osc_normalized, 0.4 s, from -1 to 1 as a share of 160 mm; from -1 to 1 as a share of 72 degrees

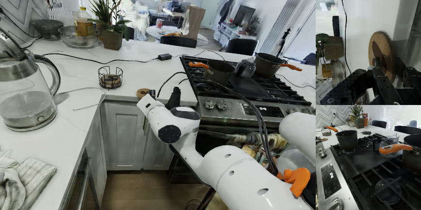R 626 142 8, 80 -52 -31, -26 16 -95, 23. Camera 201 600 472, 48 -62 -62, -70 -69 15

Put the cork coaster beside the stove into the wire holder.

[-0.010, 0.009, 0.057, -0.002, 0.000, 0.003, 0.99]
